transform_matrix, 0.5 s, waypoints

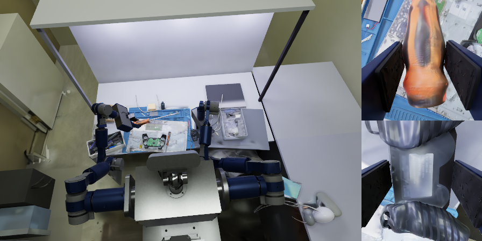R 437 -173 55, 3 -6 -100, -93 -37 -1, 56. L 504 215 102, 14 -50 -85, -96 -28 0, 38. Camera -172 -12 1258, 50 -3 -86, -9 -100 -1
right matrix: 0.369 -0.929 0.034 0.437 -0.927 -0.371 -0.063 -0.173 0.071 -0.009 -0.997 0.055; gripper: 0.056
left matrix: 0.239 -0.961 0.142 0.504 -0.819 -0.278 -0.502 0.215 0.522 0.004 -0.853 0.102; gripper: 0.038

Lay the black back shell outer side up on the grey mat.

right matrix: 0.082 -0.997 0.012 0.416 -0.994 -0.083 -0.067 -0.197 0.067 -0.007 -0.998 0.040; gripper: 0.016
left matrix: 0.018 -1.000 0.003 0.548 -0.853 -0.017 -0.522 0.199 0.522 0.006 -0.853 0.078; gripper: 0.004
